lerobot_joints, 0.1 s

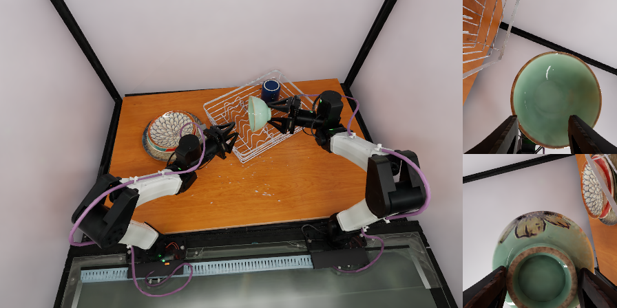R joints 6 86 48 29 -61 96, 365 -108 262, 36 93 -7, -25 2 -97, 54. L joints -37 82 33 48 14 -110, 322 17 237, 64 -77 -2, 27 20 94, 36. Camera -161 36 883, 52 -1 -86, -6 -100 -3
{"right_j1.pos": 6.4, "right_j2.pos": 86.0, "right_j3.pos": 48.4, "right_j4.pos": 28.6, "right_j5.pos": -60.6, "right_j6.pos": 95.8, "right_grip.pos": 61, "left_j1.pos": -37.3, "left_j2.pos": 82.0, "left_j3.pos": 33.3, "left_j4.pos": 48.3, "left_j5.pos": 13.6, "left_j6.pos": -109.8, "left_grip.pos": 41}

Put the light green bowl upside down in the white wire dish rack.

{"right_j1.pos": 3.2, "right_j2.pos": 85.9, "right_j3.pos": 56.2, "right_j4.pos": 5.8, "right_j5.pos": -55.8, "right_j6.pos": 77.6, "right_grip.pos": 15, "left_j1.pos": -32.2, "left_j2.pos": 77.2, "left_j3.pos": 30.4, "left_j4.pos": 32.2, "left_j5.pos": 11.3, "left_j6.pos": -106.2, "left_grip.pos": 40}
